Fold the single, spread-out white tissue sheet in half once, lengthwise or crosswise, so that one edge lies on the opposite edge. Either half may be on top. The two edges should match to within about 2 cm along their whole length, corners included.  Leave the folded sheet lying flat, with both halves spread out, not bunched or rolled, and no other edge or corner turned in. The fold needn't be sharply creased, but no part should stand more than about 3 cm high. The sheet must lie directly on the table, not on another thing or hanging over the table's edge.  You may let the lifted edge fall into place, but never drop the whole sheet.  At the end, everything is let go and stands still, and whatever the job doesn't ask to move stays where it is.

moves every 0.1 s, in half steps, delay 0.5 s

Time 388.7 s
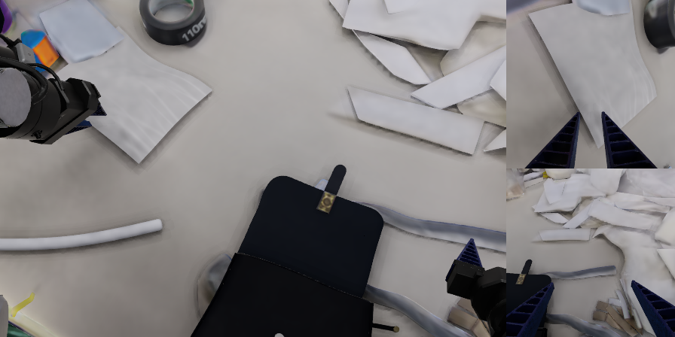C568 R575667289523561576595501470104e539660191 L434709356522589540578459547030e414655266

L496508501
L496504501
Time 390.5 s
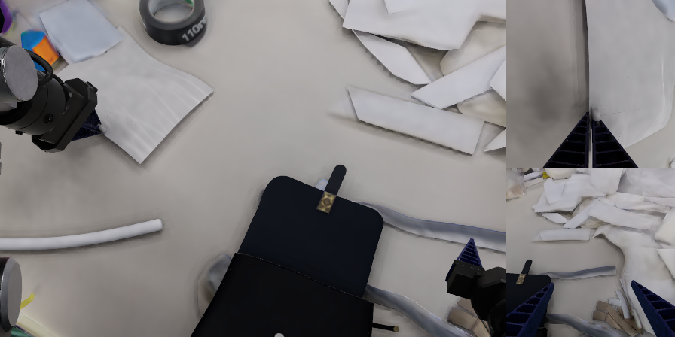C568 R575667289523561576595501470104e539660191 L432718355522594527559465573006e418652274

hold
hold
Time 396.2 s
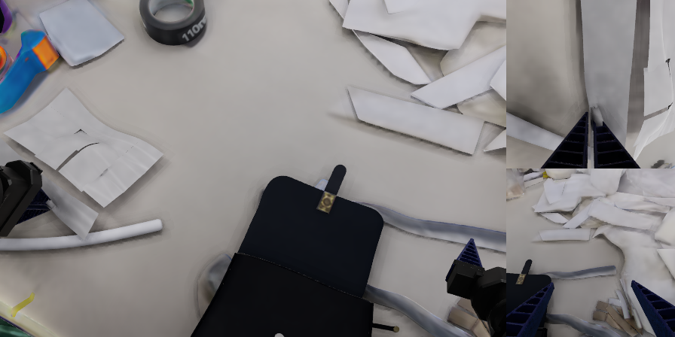C568 R575667289523561576595501470104e539660191 L416718322521594527557466574008e388649240

hold
hold
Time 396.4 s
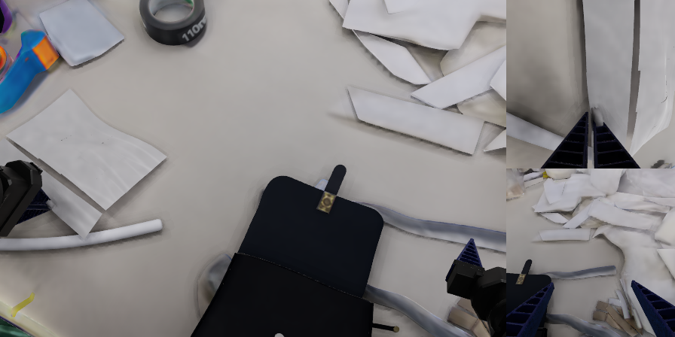C568 R575667289523561576595501470104e539660191 L416718322521594527557466574008e388649240

L500498500500500500522
L500498500500500500522
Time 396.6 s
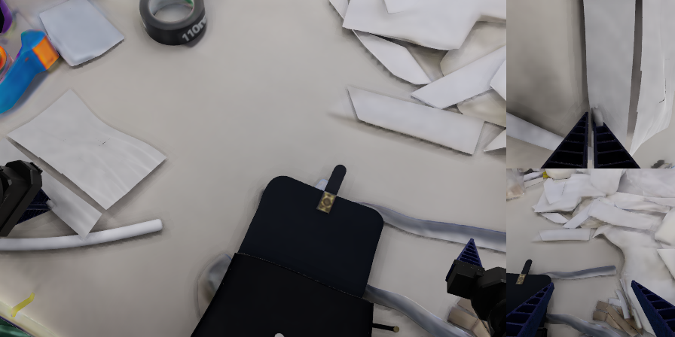C568 R575667289523561576595501470104e539660191 L416718322521594527557466574008e388649240

L500498500500500500516
hold
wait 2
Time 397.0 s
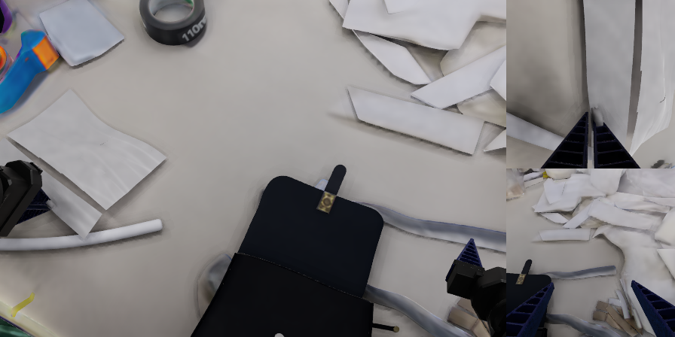C568 R575667289523561576595501470104e539660191 L416718322521594527557466574013e388649240

hold
hold
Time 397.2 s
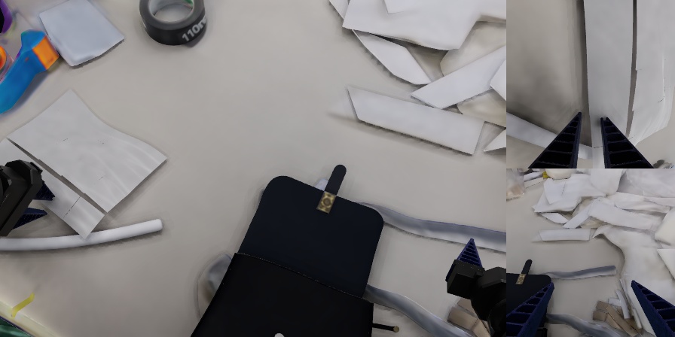C568 R575667289523561576595501470104e539660191 L416718322521594527558466574027e388649240

hold
L500500500500500500471
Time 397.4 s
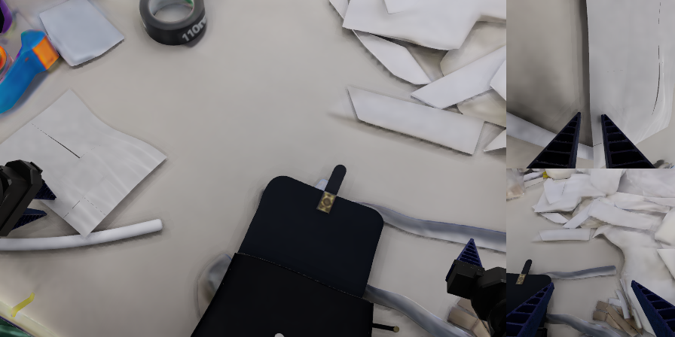C568 R575667289523561576595501470104e539660191 L416718322521594527558466574028e388649240

L500500500500500500471
L500500500500500500485
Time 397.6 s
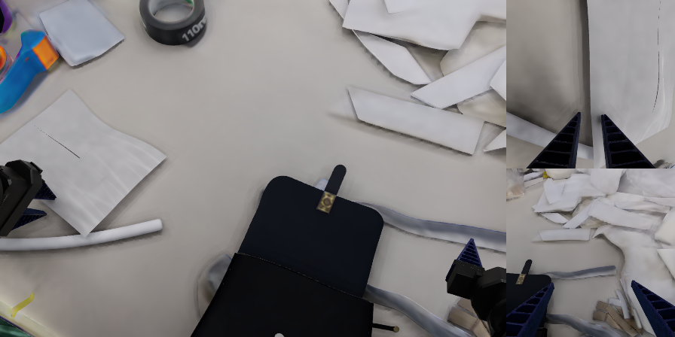C568 R575667289523561576595501470104e539660191 L416718322521594527558466574028e388649240

L500500500500500500493
L500500500500500500493
L500500500500500500493
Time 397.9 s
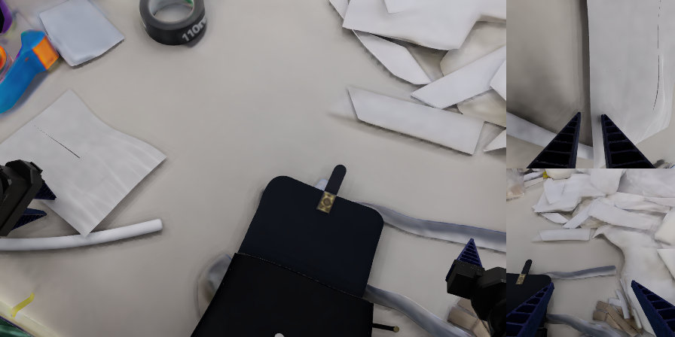C568 R575667289523561576595501470104e539660191 L416718322521594527557466574022e388649240

hold
hold
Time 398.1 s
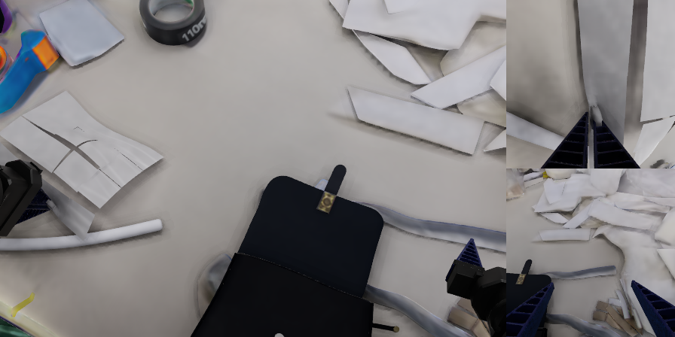C568 R575667289523561576595501470104e539660191 L416718322521594527557466574008e388649240

hold
hold
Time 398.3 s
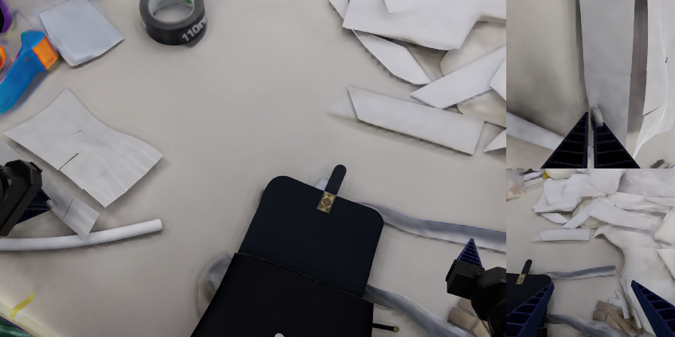C568 R575667289523561576595501470104e539660191 L416718322521594527557466574008e388649240

hold
hold
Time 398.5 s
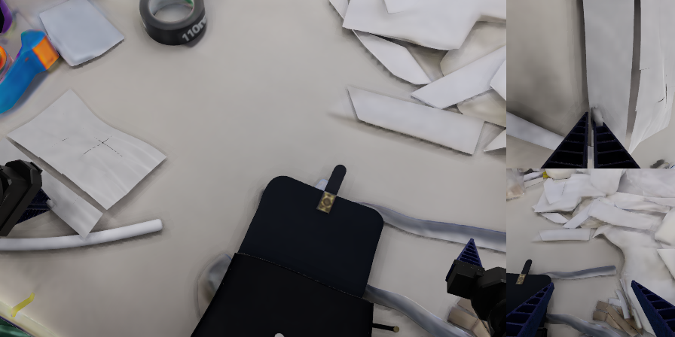C568 R575667289523561576595501470104e539660191 L416718322521594527557466574008e388649240

hold
L500486500
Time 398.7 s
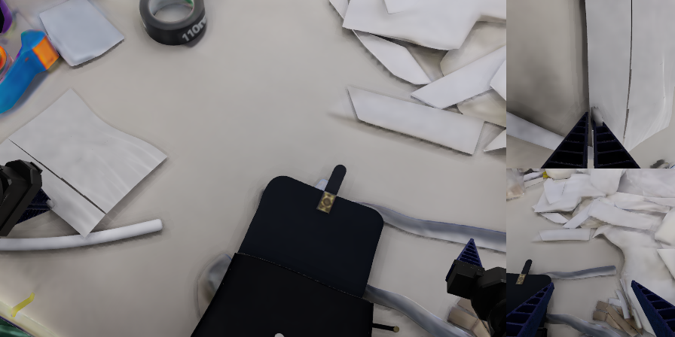C568 R575667289523561576595501470104e539660191 L416718322521594527557466574008e388649240

L497472499
L496454500502500499493
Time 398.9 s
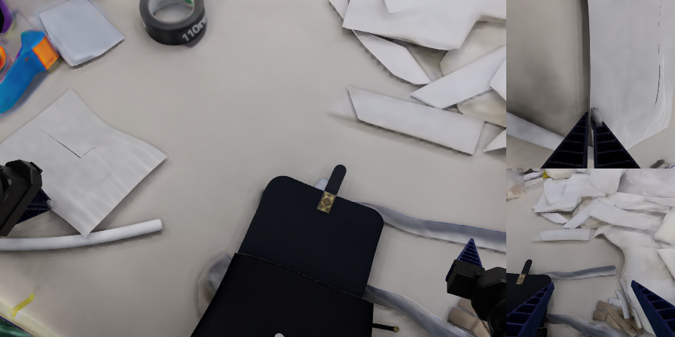C568 R575667289523561576595501470104e539660191 L416718322521594527557466574008e388649240

L497442497503500497493
L494438496505500496493
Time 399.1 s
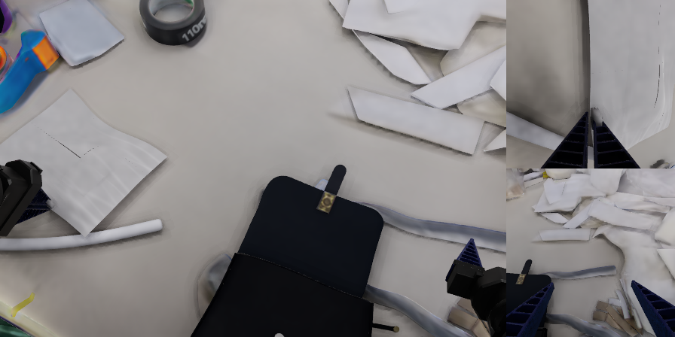C568 R575667289523561576595501470104e539660191 L416718322521594527557466574008e388649240

L491442493
L494468496
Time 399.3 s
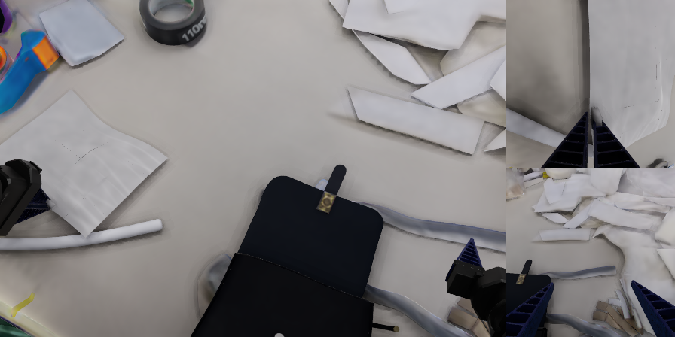C568 R575667289523561576595501470104e539660191 L416715321521594527557466574008e388648240

L498490501
hold
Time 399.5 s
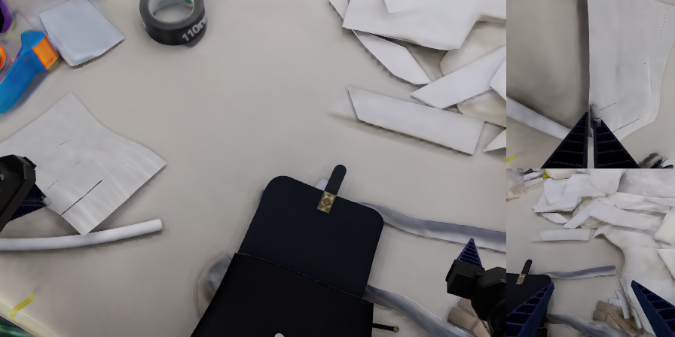C568 R575667289523561576595501470104e539660191 L416711321522594528557465574008e386648240

hold
hold
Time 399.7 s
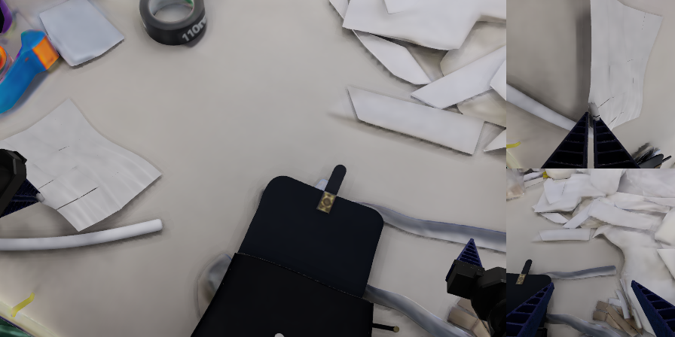C568 R575667289523561576595501470104e539660191 L415703320523593529556463574008e385646239

L496480491502500499493
L492460484
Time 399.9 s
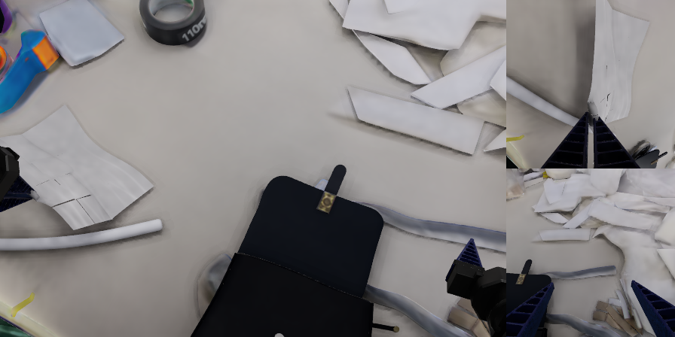C568 R575667289523561576595501470104e539660191 L415702320523593529556463574008e384645239

L505464507499500503493
L521478532496500506493
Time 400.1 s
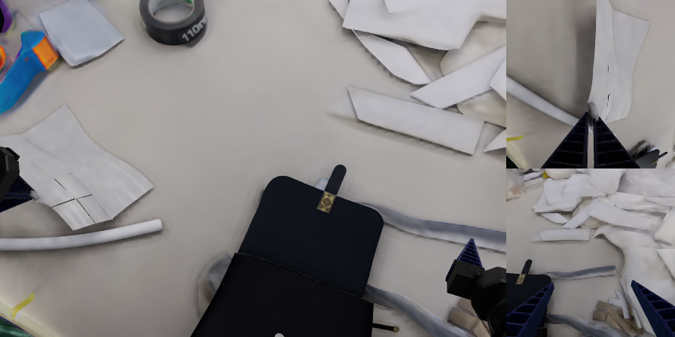C568 R575667289523561576595501470104e539660191 L415702320523593529556463574008e384645239

L539492549488502509493
L542506552484502513493e505478616
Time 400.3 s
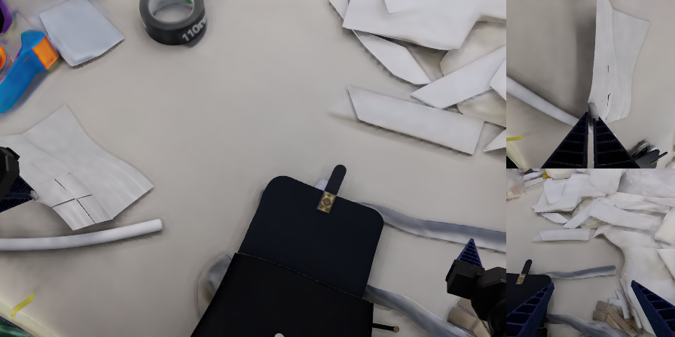C568 R575667289523561576595501470104e539660191 L415701320523593529556462574008e383645238

L543520556482502515493e514474617
L540532553482502515493
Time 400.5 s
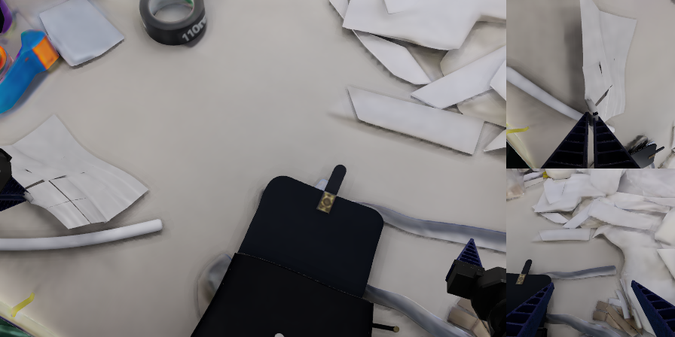C568 R575667289523561576595501470104e539660191 L414698319523593529556463574008e383644238

L539538549482500514493
L535540546483500511493
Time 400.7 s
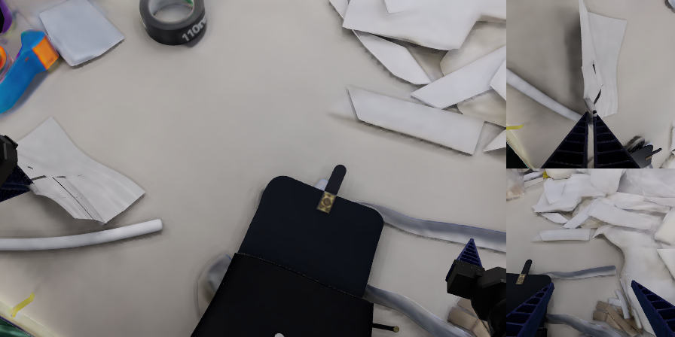C568 R575667289523561576595501470104e539660191 L418696323519595525557468576008e383643248

L532534543488500509493e542480569
L533528541493500505493e534480555
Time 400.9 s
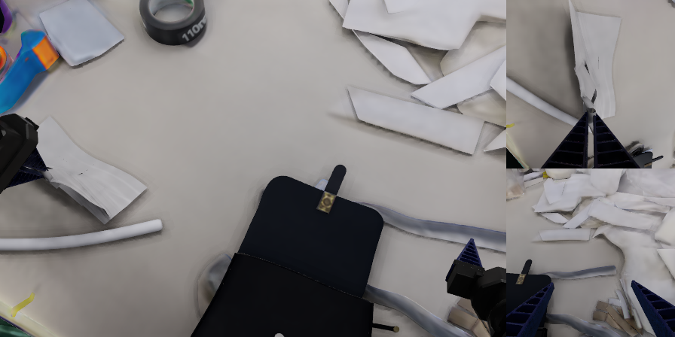C568 R575667289523561576595501470104e539660191 L421697328516597521558474577008e384642257

L530518544
L531516541
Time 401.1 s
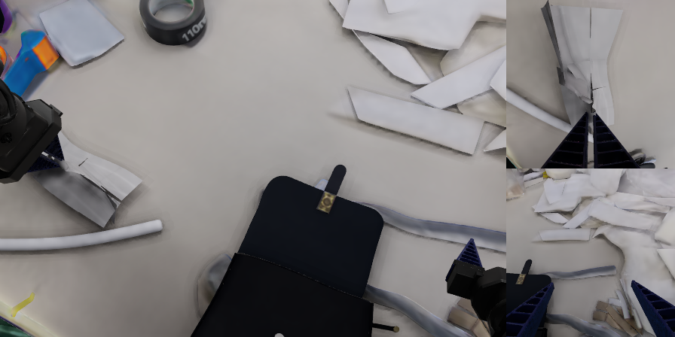C568 R575667289523561576595501470104e539660191 L426700333511598514560482578008e388640268

L522510524
L509504507
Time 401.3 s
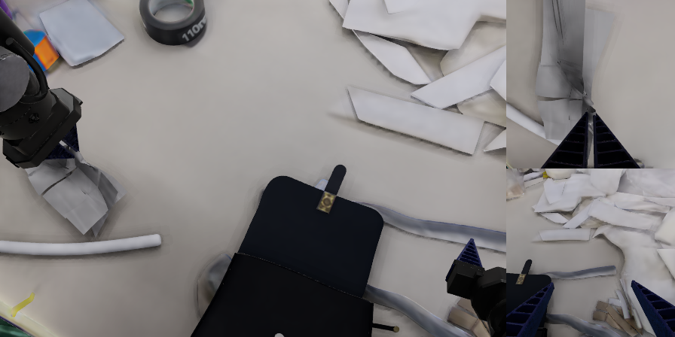C568 R575667289523561576595501470104e539660191 L430705339507599508560490579008e394639277

hold
hold
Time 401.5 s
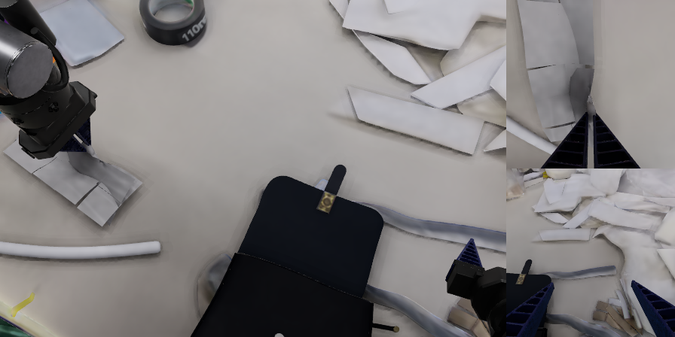C568 R575667289523561576595501470104e539660191 L432706342506600507560491579008e397637281

hold
hold
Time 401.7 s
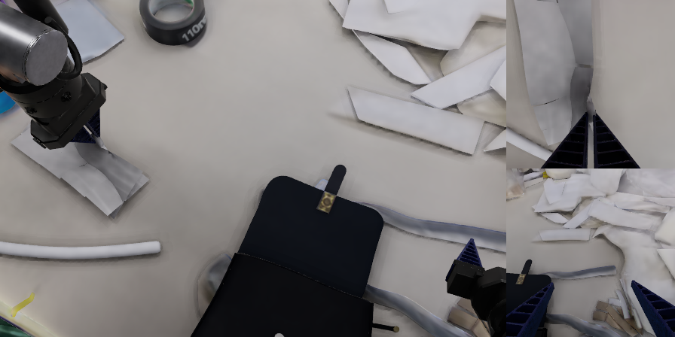C568 R575667289523561576595501470104e539660191 L435707347506600507560491579008e401637285

hold
hold
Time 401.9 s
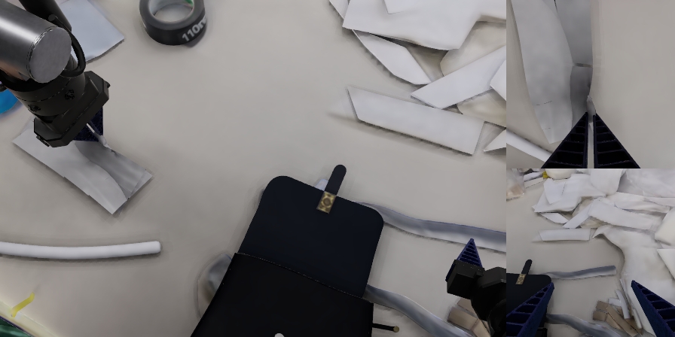C568 R575667289523561576595501470104e539660191 L435708347506600507560491579008e401637285

hold
hold
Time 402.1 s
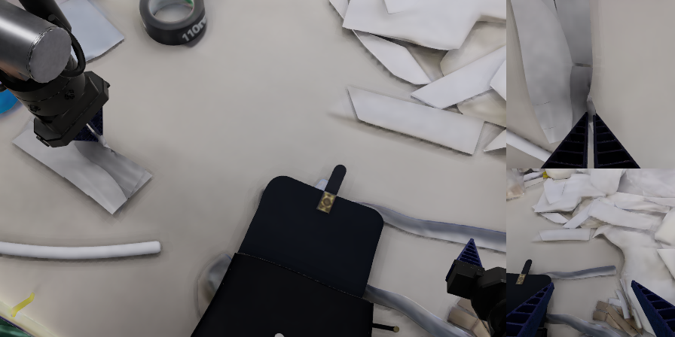C568 R575667289523561576595501470104e539660191 L435708347506600507560491579008e401637285

L503500503500500500539
L505500507500500500539
L509488512500500500529
L511476513500500500510
L507454508
L499438503
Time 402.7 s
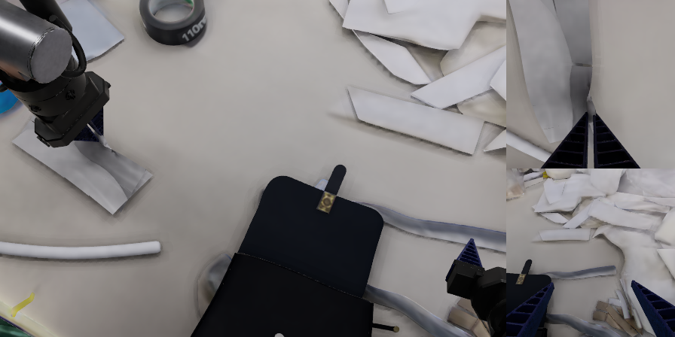C568 R575667289523561576595501470104e539660191 L435708347506600507560491579013e402637285

L492426497e465462509
L487424488e453456506
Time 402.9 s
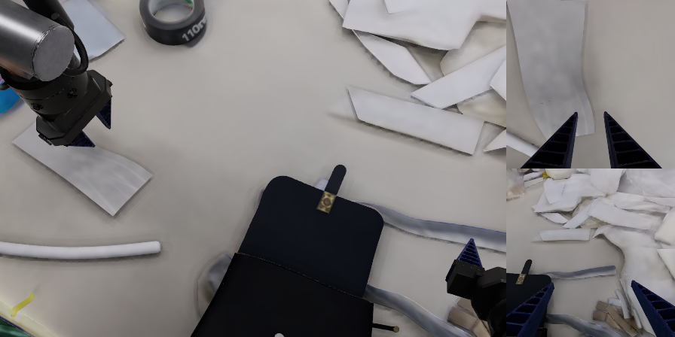C568 R575667289523561576595501470104e539660191 L436707348506600507561491579044e403636286

L484458491
L494490496
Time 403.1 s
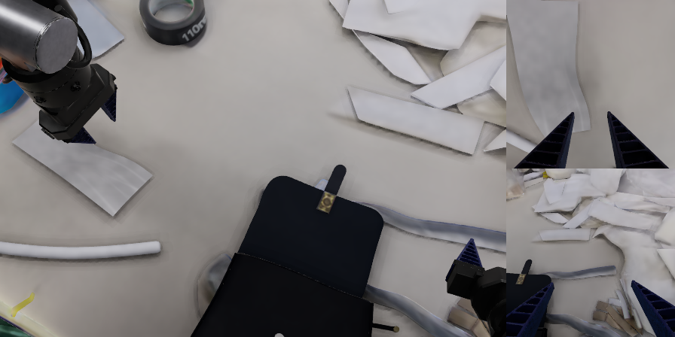C568 R575667289523561576595501470104e539660191 L438705348506600507561491579046e403635287

L499500496
hold
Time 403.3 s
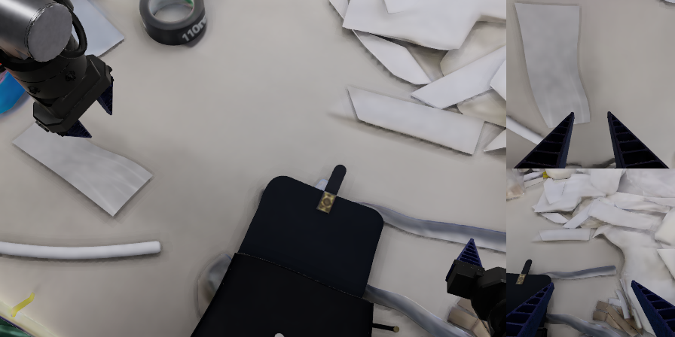C568 R575667289523561576595501470104e539660191 L438698348506600507560491579046e401633288

hold
hold
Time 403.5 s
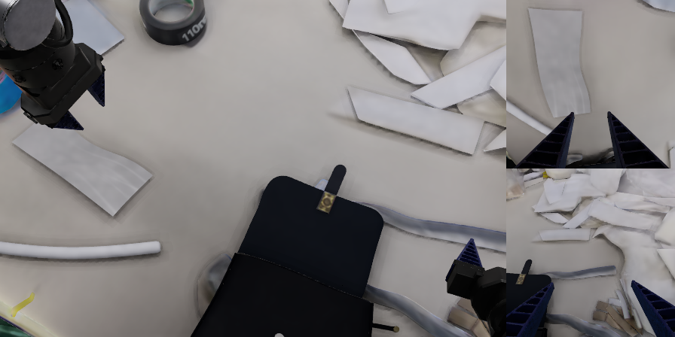C568 R575667289523561576595501470104e539660191 L436691348506600507561490579046e398629289

hold
hold
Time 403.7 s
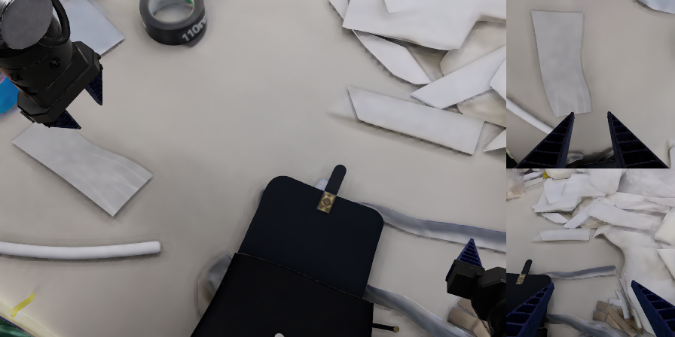C568 R575667289523561576595501470104e539660191 L436690347506600507561491579046e397628289

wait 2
L502510467502498499460
L504522434502494499460
L510544376504492499468
L518558332506490498487e422528389
L518558338503490497500e433516395
